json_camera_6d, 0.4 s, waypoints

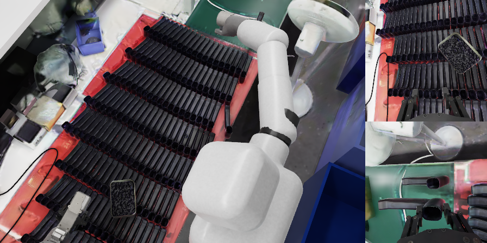R 302 -372 1563, 51 1 86, -33 93 18, 36. L -321 274 1107, 6 -24 97, 87 48 7, 42. Camera 1379, 0 -41 -91
{"right": {"position": [0.302, -0.372, 1.563], "rotation": [0.794, 0.376, -0.478, -0.329, 0.927, 0.182], "gripper": 0.036}, "left": {"position": [-0.321, 0.274, 1.107], "rotation": [0.483, -0.844, -0.234, 0.874, 0.481, 0.066], "gripper": 0.042}}

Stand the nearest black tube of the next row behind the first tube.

{"right": {"position": [0.312, -0.364, 1.605], "rotation": [0.793, 0.377, -0.478, -0.311, 0.926, 0.215], "gripper": 0.000}, "left": {"position": [-0.320, 0.274, 1.107], "rotation": [0.483, -0.844, -0.234, 0.874, 0.482, 0.066], "gripper": 0.042}}
